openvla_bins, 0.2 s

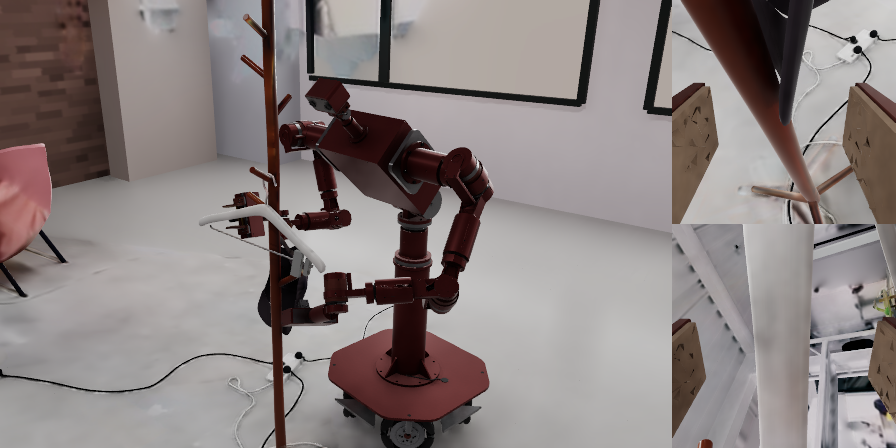R -319 -22 1826, -46 5 -89, 15 99 -2, 57. L -119 288 1796, -43 25 87, 90 6 43, 42. Base. Camera 1600, 0 -94 -34

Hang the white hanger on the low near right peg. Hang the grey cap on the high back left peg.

124 128 116 128 127 129 193 123 132 139 127 139 132 141 128 128 128
